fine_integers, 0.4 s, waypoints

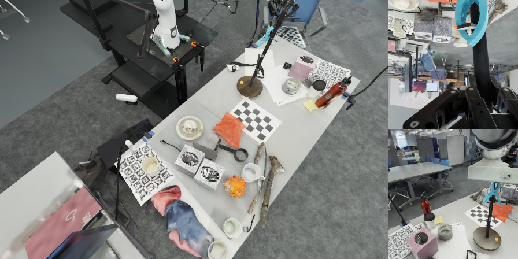R 659 77 477, 35 -78 -51, 91 41 -1, 20. Camera 896 -793 1028, -29 35 -89, 76 64 0
65917,7692,47681,11793,18394,-6772,2028

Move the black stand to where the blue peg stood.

59835,-5930,48221,15169,16454,-8628,0
